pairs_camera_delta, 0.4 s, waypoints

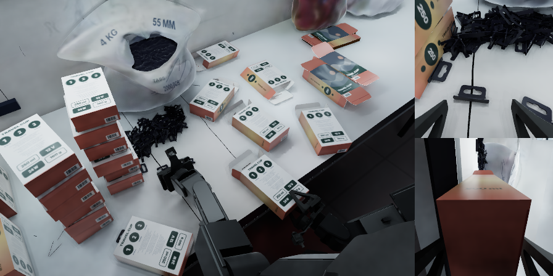R 264 198 893, -69 -55 47, 0 -65 -76, 79. L -130 102 962, -50 -22 84, 81 -45 37, 72. Camera 832, -1 -66 -75

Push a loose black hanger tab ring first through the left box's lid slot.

R: position x=+0 y=+0 z=+0 grip=+1 | L: position x=-20 y=+16 z=+24 rotation rx=-1.4 ry=+4.7 rz=+5.4 grip=+1
